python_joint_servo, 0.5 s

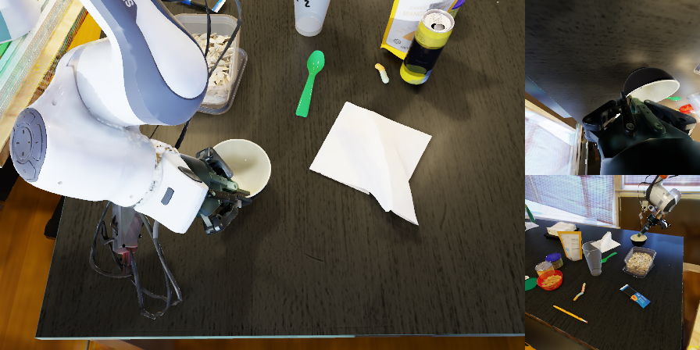R joints -35 35 1 -111 65 144 -108, 582 -296 59, 50 31 -81, -36 92 13, 7. Camera 682 -561 696, -11 44 -89, 97 23 0
arm.servo_j([-0.617, 0.611, 0.025, -1.946, 1.127, 2.519, -1.882])
arm.gripper.move(0.007)

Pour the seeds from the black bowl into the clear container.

arm.servo_j([-0.615, 0.624, 0.025, -1.934, 1.125, 2.519, -1.877])
arm.gripper.move(0.005)
